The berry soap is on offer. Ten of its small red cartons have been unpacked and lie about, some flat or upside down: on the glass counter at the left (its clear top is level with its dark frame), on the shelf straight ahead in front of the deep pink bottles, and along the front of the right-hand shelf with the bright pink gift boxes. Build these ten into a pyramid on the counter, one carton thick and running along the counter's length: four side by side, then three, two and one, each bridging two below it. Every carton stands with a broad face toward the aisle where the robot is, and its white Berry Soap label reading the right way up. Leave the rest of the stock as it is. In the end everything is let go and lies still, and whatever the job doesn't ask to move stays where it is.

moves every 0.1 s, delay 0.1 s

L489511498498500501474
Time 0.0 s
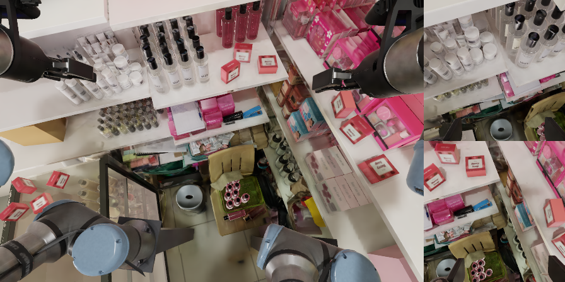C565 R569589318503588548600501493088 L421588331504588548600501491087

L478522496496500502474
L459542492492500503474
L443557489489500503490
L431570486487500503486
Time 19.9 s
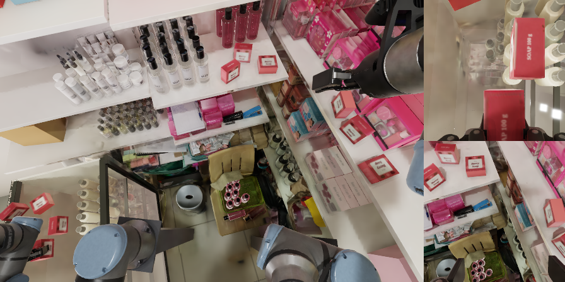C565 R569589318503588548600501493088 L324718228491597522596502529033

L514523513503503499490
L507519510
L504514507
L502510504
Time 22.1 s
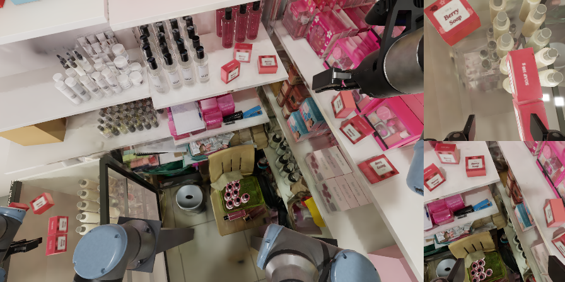C565 R569589318503588548600501493088 L317709236497597522600502509061

L398489561486541502500
L397492562486542502500
L405495558487539502500
L412498553488535502500
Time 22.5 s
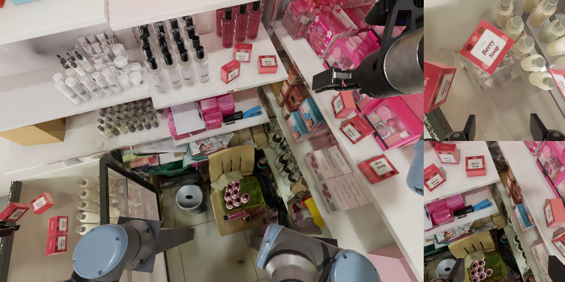C565 R569589318503588548600501493088 L293705249500599512597503476061

L432506542490528502500
L449513531492521502500
L468513520495513501500
L481510512497508500500
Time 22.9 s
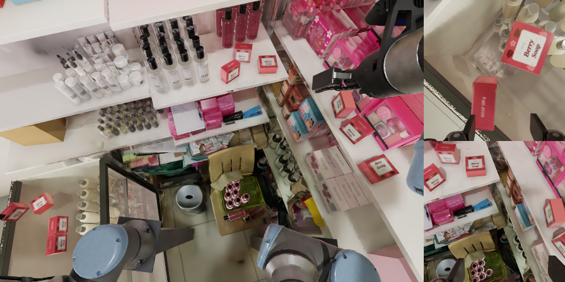C565 R569589318503588548600501493088 L273705261500600502586501450061

L491507506499504500500
L496504503
L498502501
hold
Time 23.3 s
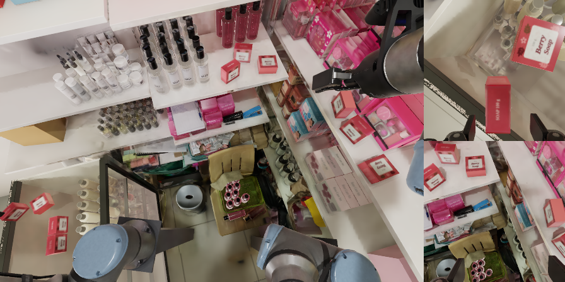C565 R569589318503588548600501493088 L268708264500600500583500444061

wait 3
L499512499
L497525499500501500500
L496537499
L496546499
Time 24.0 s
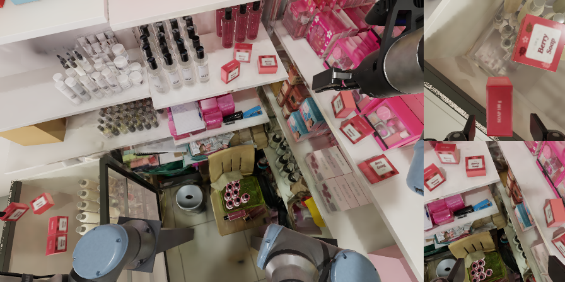C565 R569589318503588548600501493088 L267710264500600500583500444061

L497544498
L498541498
L499533499
L500527499
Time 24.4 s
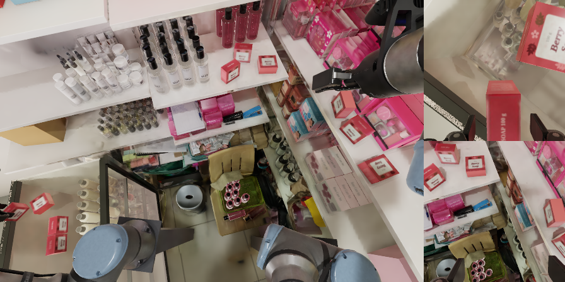C565 R569589318503588548600501493088 L267720264500600500582500443061

L500518499500500500460
L500510499500500500460
L500505499500500500460
L500502499
